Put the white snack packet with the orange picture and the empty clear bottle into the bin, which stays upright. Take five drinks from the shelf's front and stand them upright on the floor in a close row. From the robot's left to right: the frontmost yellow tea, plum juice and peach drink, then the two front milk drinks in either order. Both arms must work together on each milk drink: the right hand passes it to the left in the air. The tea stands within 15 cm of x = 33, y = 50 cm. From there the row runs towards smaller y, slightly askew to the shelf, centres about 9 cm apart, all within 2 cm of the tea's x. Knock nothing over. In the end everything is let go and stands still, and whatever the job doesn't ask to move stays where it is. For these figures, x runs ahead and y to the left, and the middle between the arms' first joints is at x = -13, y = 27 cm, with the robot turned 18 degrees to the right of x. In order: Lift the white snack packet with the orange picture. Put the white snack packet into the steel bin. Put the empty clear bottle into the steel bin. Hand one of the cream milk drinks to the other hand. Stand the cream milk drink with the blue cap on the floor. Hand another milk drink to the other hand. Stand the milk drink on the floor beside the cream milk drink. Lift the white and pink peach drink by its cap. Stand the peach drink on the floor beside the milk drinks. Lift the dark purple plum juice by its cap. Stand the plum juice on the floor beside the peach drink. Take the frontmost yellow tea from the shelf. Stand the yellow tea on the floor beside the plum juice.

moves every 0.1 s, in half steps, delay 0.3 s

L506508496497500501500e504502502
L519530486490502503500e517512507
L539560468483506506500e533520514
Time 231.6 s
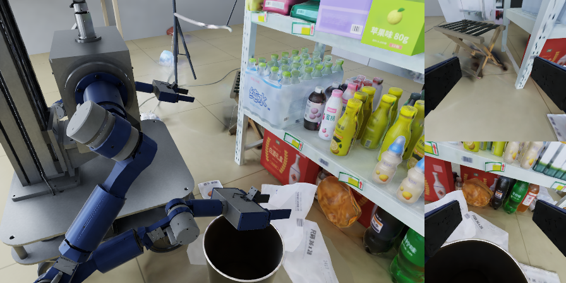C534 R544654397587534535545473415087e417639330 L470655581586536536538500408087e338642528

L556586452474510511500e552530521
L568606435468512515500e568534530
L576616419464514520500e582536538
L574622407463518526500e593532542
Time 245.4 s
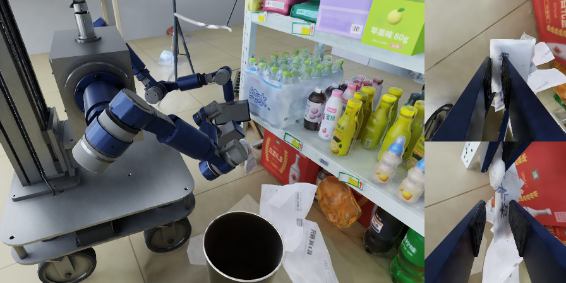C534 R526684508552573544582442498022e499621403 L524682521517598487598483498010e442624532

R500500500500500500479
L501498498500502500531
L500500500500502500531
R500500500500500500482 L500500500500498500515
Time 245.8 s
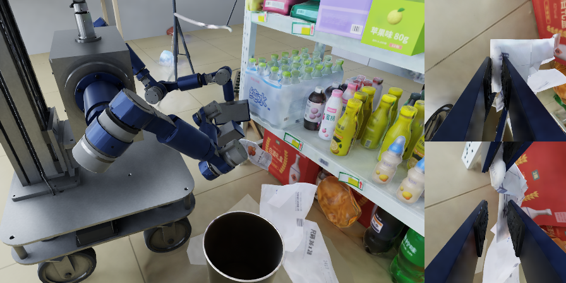C534 R526684508552573544582443498021e499622403 L524682521517598487599483497010e442624532

R500500500500500500483
R500500500500500500483
hold
R499492491 L500488500
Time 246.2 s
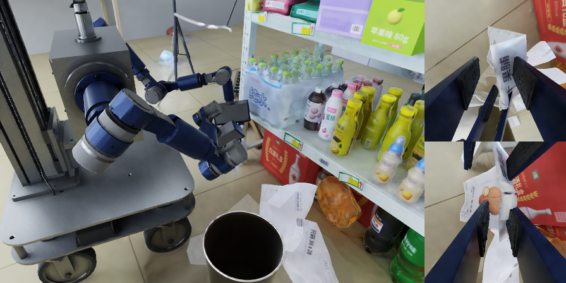C534 R526684508553573544582442498018e499622403 L523682520516598486599483497040e442624532

R499484482 L500476500
R500472463 L500454500
R501462449 L500436500
R501452429496492505490 L500432506504514491508
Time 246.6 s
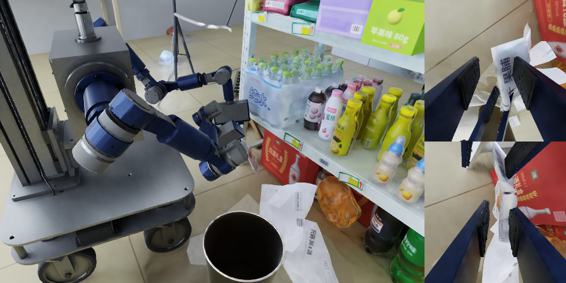C534 R526682506553573544582442498018e501621400 L523680520516598486599484496040e442624532

R500444416492484510490 L497438514508528481508
R505440409492482510490 L493444517508530480511
R501442412492482510490 L493444517508530480509
R499444411490484509490 L496444516508530480510
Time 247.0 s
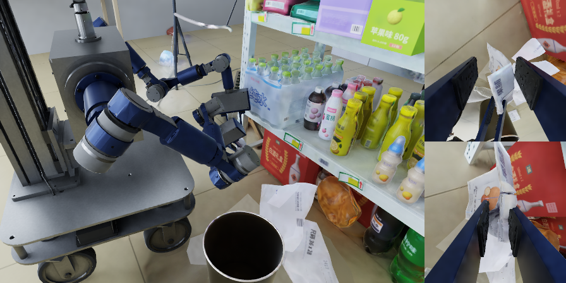C534 R525672492547576545584446504018e509617389 L523666522521597487596477486047e443623533

R500442409490484509490 L495442517508530480508
R499444411492482510490 L493442517508530481510
R503442408492482510490 L493442517508530480508
R501444408492482510490 L496440516506530479511
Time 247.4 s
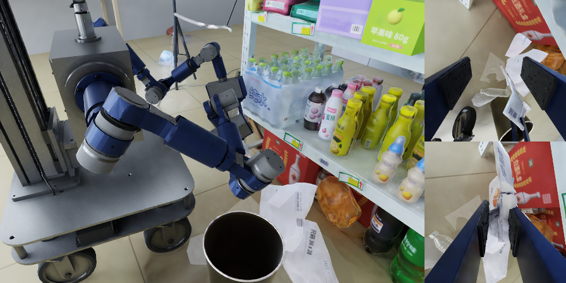C534 R524660473535582545586453520018e519607371 L522653525533593486585464462063e441625538

R499444411492484510490 L496442516506528479509
R500442409492484510490 L495440517508530480510
R500444409492482510490 L493442517508530480508
R499444407492482510490 L496440516508530480500
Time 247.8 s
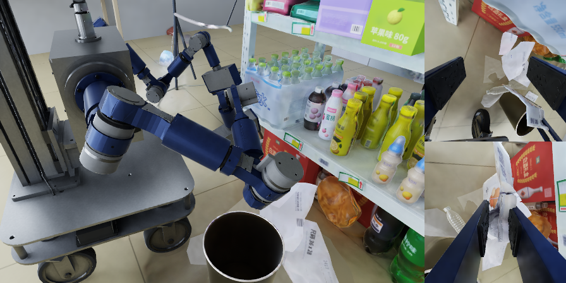C534 R523648454522587544585461535018e522595352 L521641528544588482568455442079e441625545

R498444409492484510490 L496442516508530480500
R498444409491484511490 L495440517508530480500
R500442409491484511490 L495438517508530480500
R500442409492484510490 L496438516506530479500
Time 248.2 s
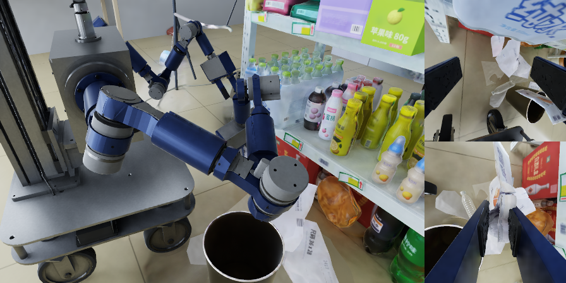C534 R523636435510591541582470549018e520584335 L520628531552582476545450425086e441623552

R496444410492482510490 L494440515506528479500
R498444409492482510490 L493438517508530480500
R498444409492484510490 L494438515508530480500
R498444409492484510490 L496438516506530479500
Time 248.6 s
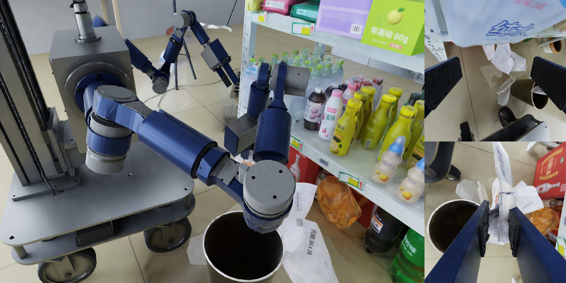C534 R522624415497594535576480562018e514575323 L518616535557575468518450415086e441619560

R497444412492482510490 L494442515508530480500
R495444412491482511490 L493440517508528480500
R496446410491484511490 L494440515508530480500
R497444410492484510490 L494438515506530479500
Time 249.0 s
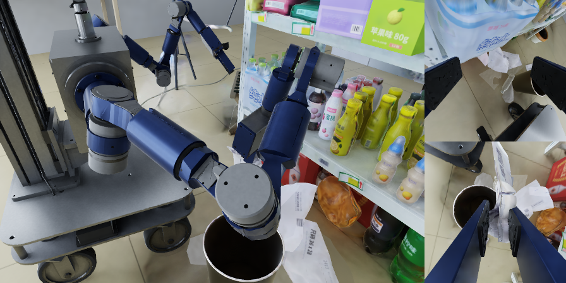C534 R522612395486595527568489573017e510570316 L517603538560568458490455411086e442614567

R497444410492482510490 L494438515506530479500
R499468450496490505490 L498464510505516489500
R500492489 L500488504
hold
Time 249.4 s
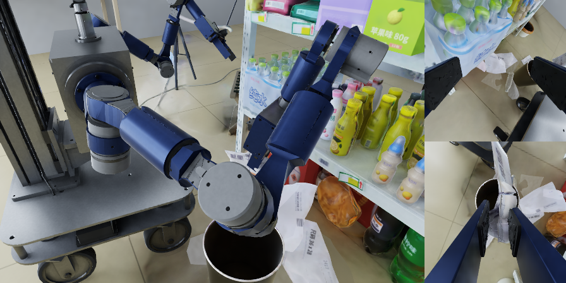C534 R521600376475595518558500582017e508566314 L516590541559562448462464415086e442608573

hold
hold
hold
hold
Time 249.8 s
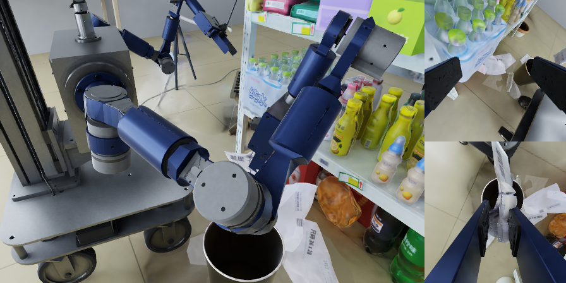C534 R521598374475595518557500582017e507565314 L516588542559561447461464415086e442605575

hold
hold
hold
hold
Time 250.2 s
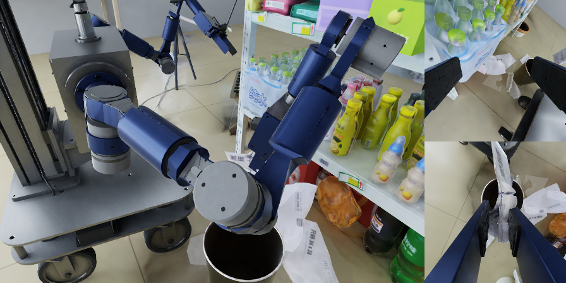C534 R521598374475595518557500582017e507565314 L516588542559561447461464415086e442605575

hold
hold
hold
R503508503e502504501
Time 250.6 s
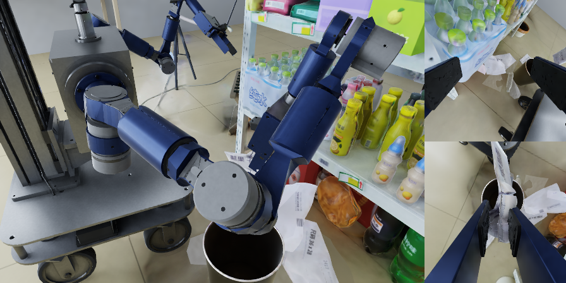C534 R521598374475595518557500582017e508566314 L516588542559561447461464415086e442605575

R514532514501502503490e504514502
R525566528504504506490e504526502
R533598535506506507490e503538499
R534630538505506504490e501548498
R533656531503506503490e497554497
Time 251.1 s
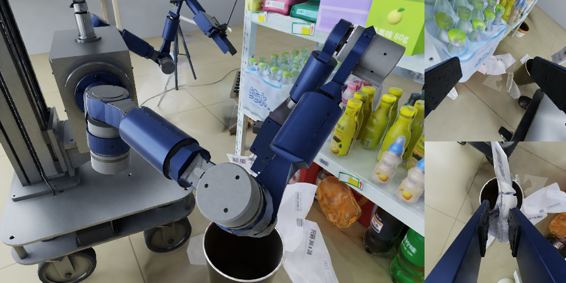C534 R524606377474594520559499581017e508569314 L516588542559561447461464415086e442605575

R524680521501504503490e493558497
R512694507e487560495
R497692490e481558492
R480692475496500498490e477556488
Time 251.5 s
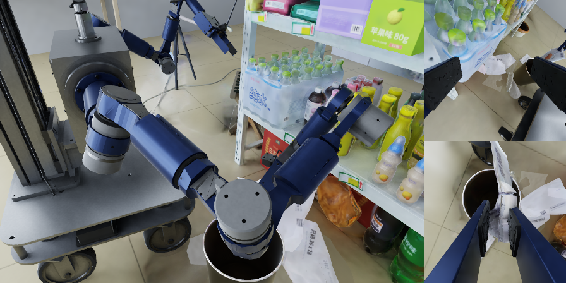C534 R531638385473593524562498579017e507579314 L516588542559561447461464415086e442605575

R465678464493496497490e475548488
R456656460493494497490e476542490
R457626463494494498490e478534491
R465590470496494498490e481522492
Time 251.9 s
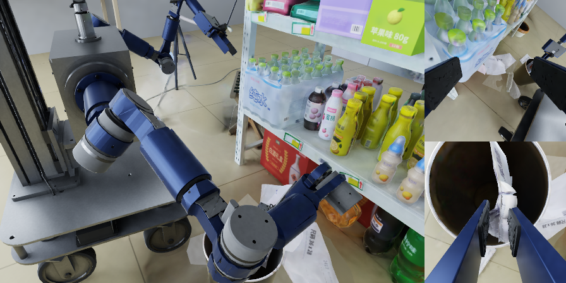C534 R528678381474594521561499580017e503590312 L516588542559561447461464415086e442605575

R475554481e489512495
R490518492e495504496
R497502497
R498500499
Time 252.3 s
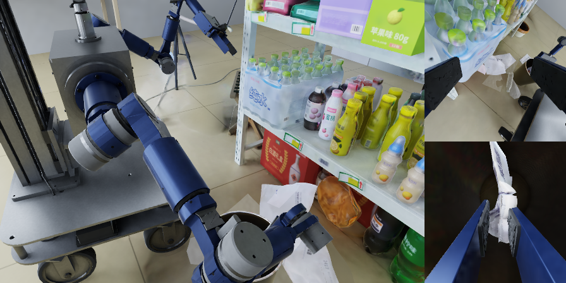C534 R521698374474595518558501582017e499596310 L516588542559561447461464415086e442605575

hold
hold
hold
R500500500501498498524
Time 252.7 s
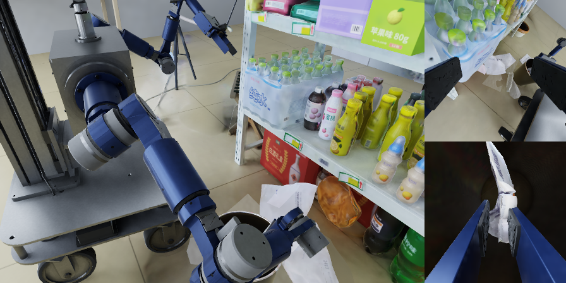C534 R521698374474595518558500582017e499596310 L516588542559561447461464415086e442605575

R500500500501498498524
R500500500500500500512
hold
hold
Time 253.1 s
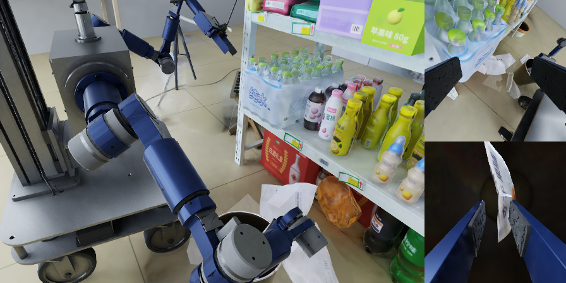C534 R521698375475595518557500582040e499596310 L516588542559561447461464415086e442605575

hold
R499488502500500500515
R501476503500500500515
R498456510500500500505
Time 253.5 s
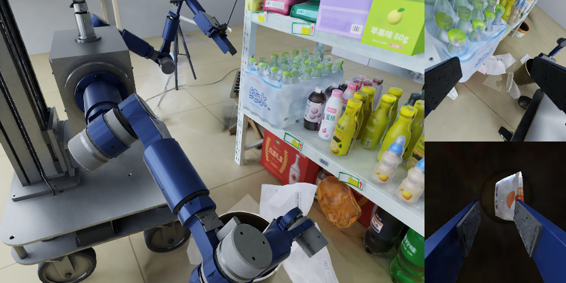C534 R521699375475595518557500582040e499596310 L516588542559561447461464415086e442605575

R494440519
R490426535498500499500
R487416549495500496500
R486414561495500496500
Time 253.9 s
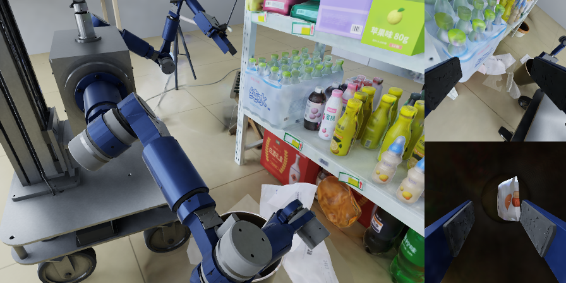C534 R520690377474595518557500582055e500593310 L516588542559561447461464415086e442605575

R484420565497500497500
R483422573495498496500
R481428572495498496500
R478430575497498497500
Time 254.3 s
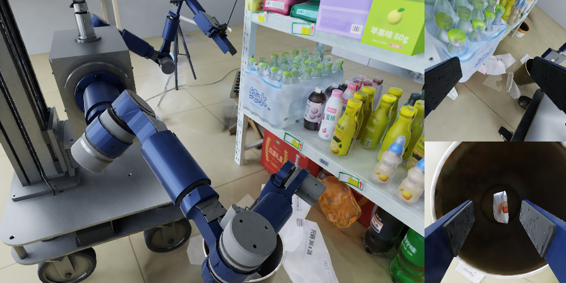C534 R516672388476596514558502581055e505591314 L516588542559561447461464415086e442605575

R478428580497500497500
R480430582495500496500
R478434580495498496500
R477434583495498496500
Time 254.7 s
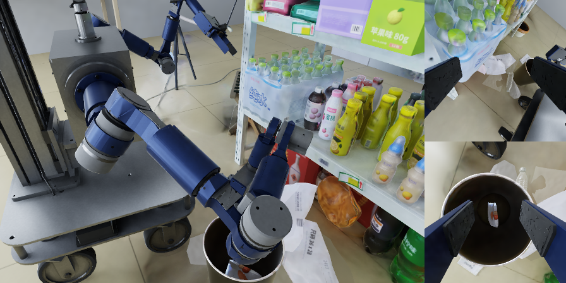C534 R512657404479597511559504581055e514593328 L516588542559561447461464415086e442605575

R478436582497500497500
R476436585497498497500
R475438583495498496500
R475440583495500496500
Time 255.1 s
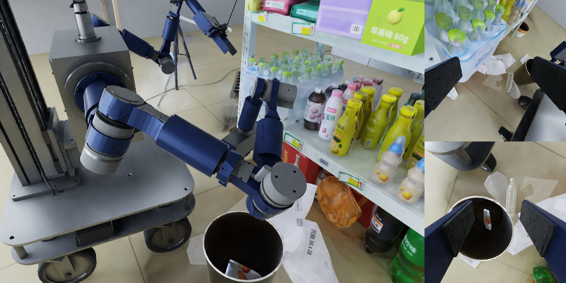C534 R508643421482598507559505580055e523591350 L516588542559561447461464415086e442605575

R475440587495498496500
R475440587495498496500
R474440585495500496500
R484466550
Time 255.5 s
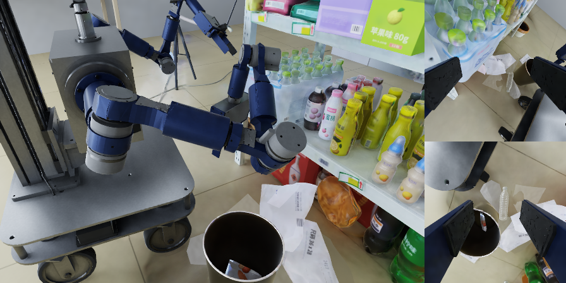C534 R503630439484599503559507580055e526584373 L516588542559561447461464415086e442605575

R495492513
hold
hold
hold
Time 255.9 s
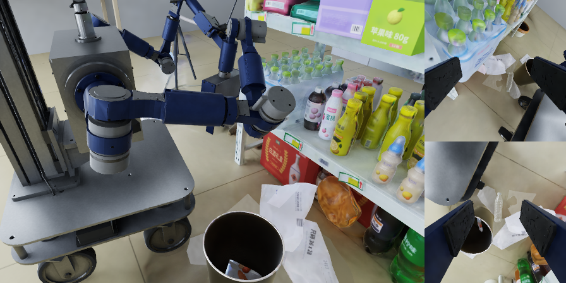C534 R499622450486599501559507581055e524578389 L516588542559561447461464415086e442605575

R498512506499502502500e499506502
R493548523497504507500e495520507
R486600540495506513500e491540516
R483646547493510512500e485556522
R482690544489512511500e478566528
R484718528487510506500e470572531
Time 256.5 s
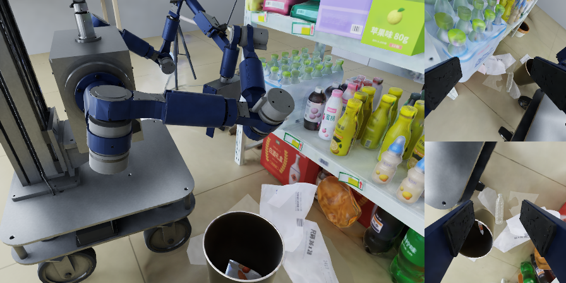C534 R498633455481598500561512578055e523583390 L516588542559561447461464415086e442605575

R490740504486506497500e464576531
R495740481487500488500e460574529
R506722464488496482500e459566527
R513690458493490480500e460558525
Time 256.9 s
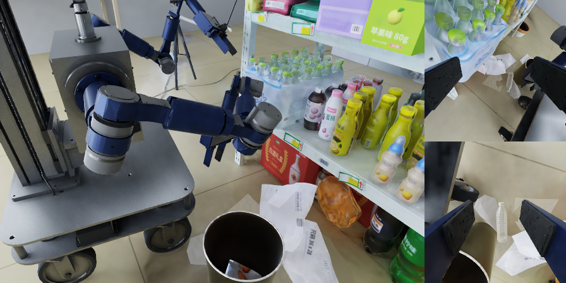C534 R496679461478597493566520572055e517596396 L516588542559561447461464415086e442605575

R515656457495486481500e465548518
R516610466497488486500e471536514
R508562480499492491500e482522508
R503522493e492508503
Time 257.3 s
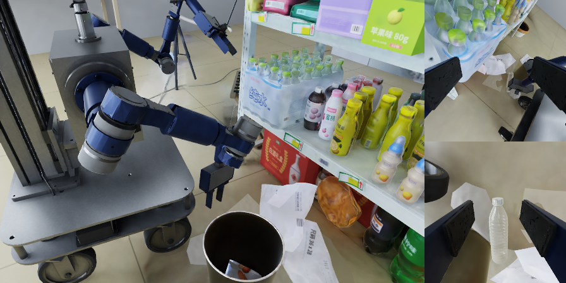C534 R499720452493599485564516575055e510608400 L516588542559561447461464415086e442605575

hold
hold
hold
hold
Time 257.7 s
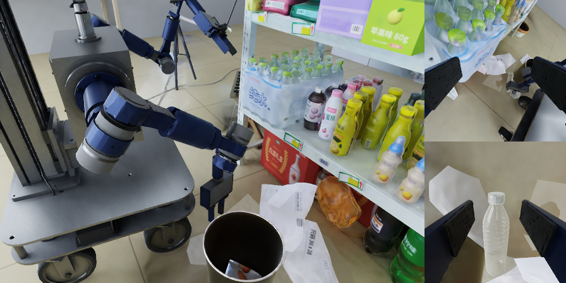C534 R500728449497599485562514578055e507612402 L516588542559561447461464415086e442605575

R498510499
R496522498
R494526498
R496524498
R497524497
R497524497
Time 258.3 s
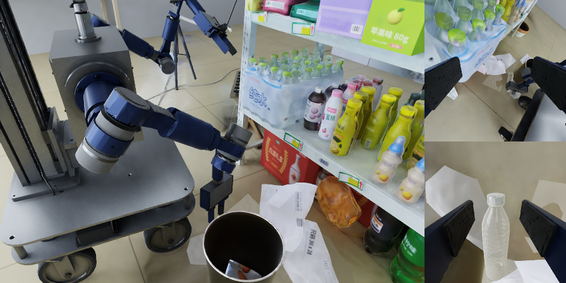C534 R500732449497599485562513577055e506614402 L516588542559561447461464415086e442605575

R496524498
R496524498
R497524497
R500526496
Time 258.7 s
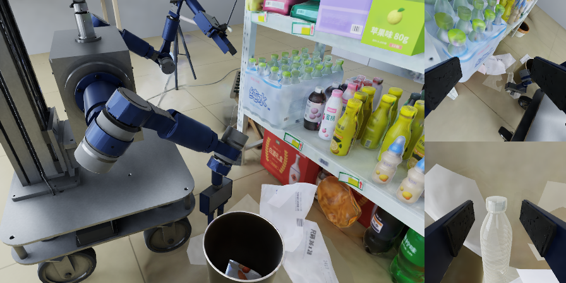C534 R499737448498599485562513577055e503617403 L516588542559561447461464415086e442605575

R499520497
R496516498
R498508499500500500460
R500502500500500500460
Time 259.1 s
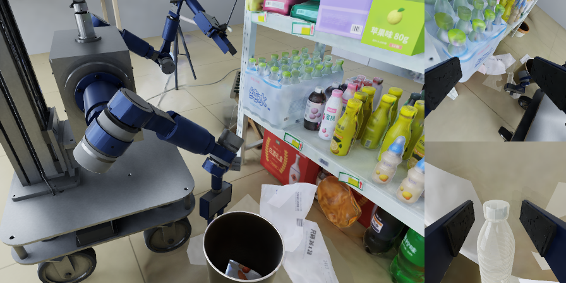C534 R499742448498599485562513577055e500619404 L516588542559561447461464415086e442605575

R500500500500500500467
R500500500500500500471
R500500500500500500471
R500500500500500500471
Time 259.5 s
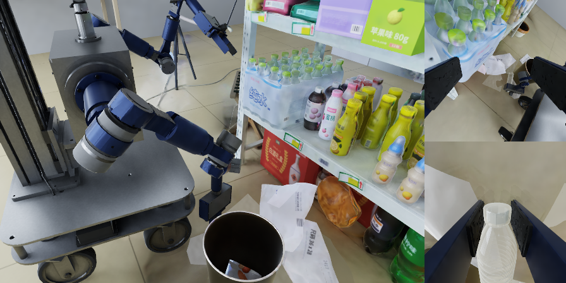C534 R499743448497599485562513577030e499620405 L516588542559561447461464415086e442605575

R502490505
R504480510
R507460520
R510442528
R512418533
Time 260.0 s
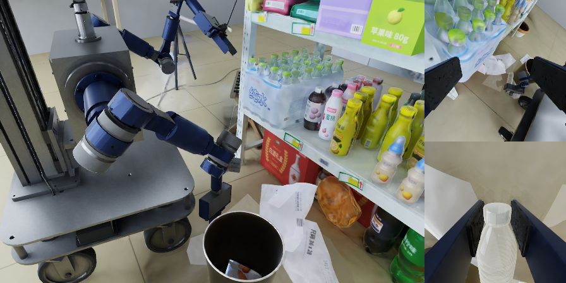C534 R499741449498599485562513577030e500618405 L516588542559561447461464415086e442605575

R514404536
R514396536
R513396531
R509396525510502508490
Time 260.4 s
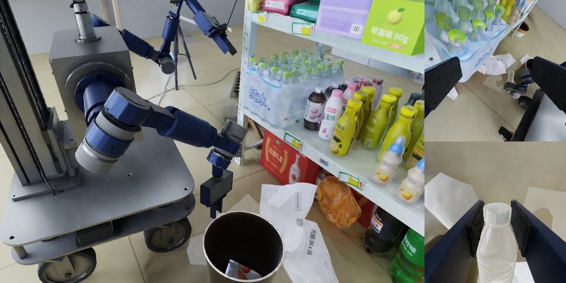C534 R500725456497599485562513578030e505610406 L516588542559561447461464415086e442605575

R508396523517506516490
R512392513521508517490
R506394511521506517490
R507392503521508517490
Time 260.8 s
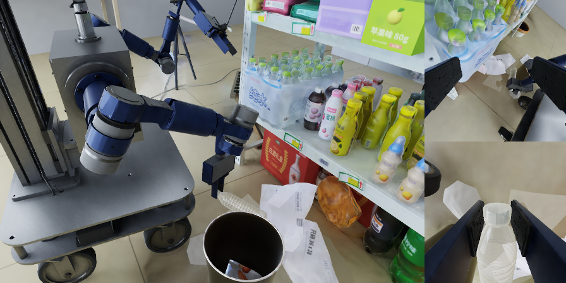C534 R502702462491599491562512577029e513599402 L516588542559561447461464415086e442605575

R506394496522508515490
R506394479522508515490
R507396466521508517490
R508404454521508517490
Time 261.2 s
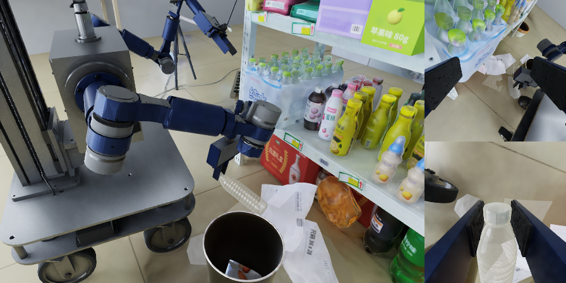C534 R503679463478597509565508576029e522590386 L516588542559561447461464415086e442605575

R508406447521506517490
R510412439521506517490
R509416430521508517490
R509420426521510517490
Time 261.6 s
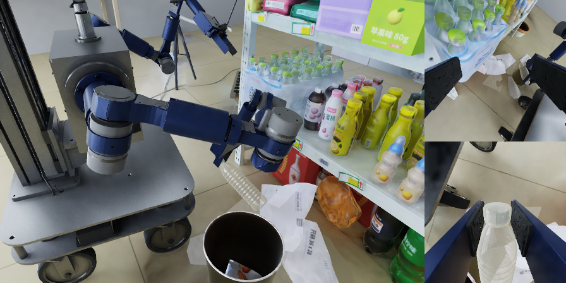C534 R503658454466591525567505574029e526584364 L516588542559561447461464415086e442605575

R510424422523508518490
R511428420521508517490
R508428417520508519490
R509432415520508519490
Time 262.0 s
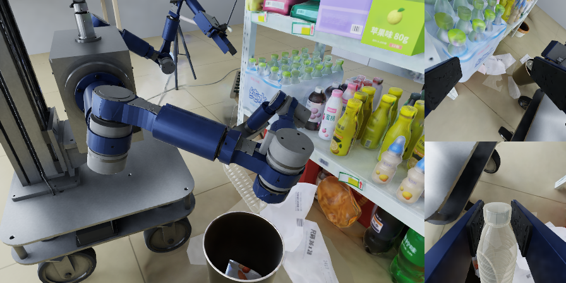C534 R505640439457580542571501571029e521580339 L516588542559561447461464415086e442605575

R512436412521510517490
R512438412521510517490
R509438413520508519490
R505466450511504509490
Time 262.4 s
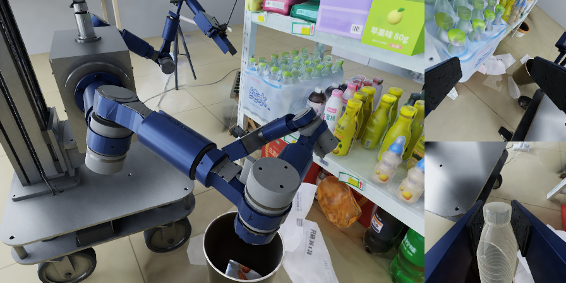C534 R507625421449565556574500567029e511577319 L516588542559561447461464415086e442605575

R502492486
hold
hold
hold
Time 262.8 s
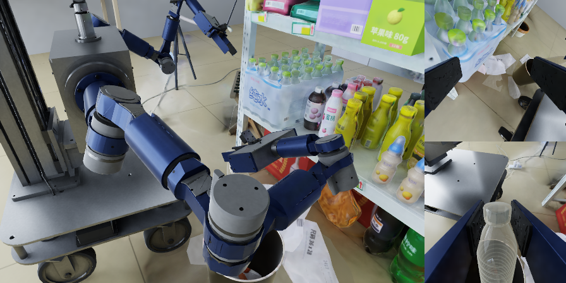C534 R508617410447556563576500564029e502574309 L516588542559561447461464415086e442605575

R507512503e503506503
R524548505502500501490e511524511
R537596504504502500490e516546519
R541644499e516566524
R532678489e512582529
R507704477e501594529
